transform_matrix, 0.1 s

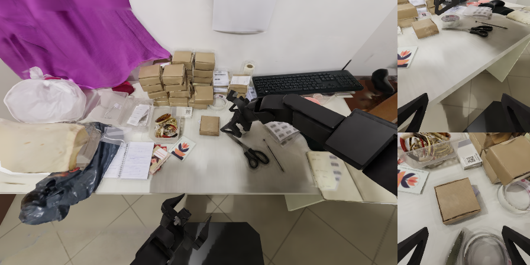R 604 -83 79, 27 63 -73, 92 -40 0, 98. L 299 39 56, 72 -55 -42, -62 -78 -3, 98. Base. Camera 219 22 624, 52 1 -86, 0 -100 -1
right matrix: 0.288 0.918 0.275 0.604 0.666 -0.398 0.631 -0.083 0.688 0.002 -0.726 0.079; gripper: 0.098
left matrix: 0.317 -0.621 0.717 0.299 -0.281 -0.783 -0.554 0.039 0.906 -0.026 -0.423 0.056; gripper: 0.098
base: 0.000 0.000 0.000

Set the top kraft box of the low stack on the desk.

right matrix: 0.283 0.924 0.256 0.605 0.680 -0.382 0.626 -0.089 0.676 -0.003 -0.737 0.077; gripper: 0.100
left matrix: 0.315 -0.616 0.722 0.297 -0.277 -0.787 -0.551 0.035 0.908 -0.026 -0.419 0.054; gripper: 0.100
